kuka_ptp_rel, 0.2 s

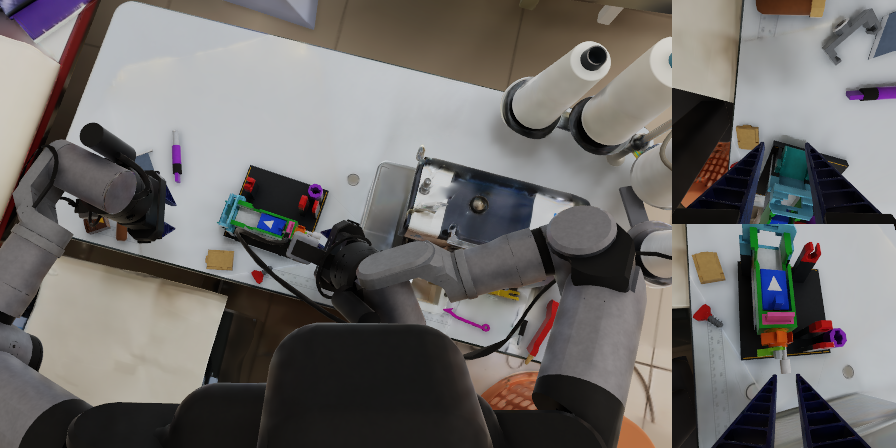R joints -70 -39 95 -120 -18 61 -42, 310 26 105, 41 43 -80, 89 -37 26, 21. L joints -33 62 -32 -92 73 80 -26, 355 306 103, -1 -10 -99, 100 0 -1, 43. Camera 145 -1 1159, 18 0 -98, 0 -100 0

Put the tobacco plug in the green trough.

R: PTP_REL {A1 -0.01, A2 0.02, A3 0.13, A4 0.13, A5 -0.04, A6 -0.18, A7 -0.17}
R: GRIP(22.2)
L: PTP_REL {A1 0.34, A2 0.29, A3 0.08, A4 1.38, A5 -0.34, A6 -0.30, A7 -0.10}
L: GRIP(44.2)
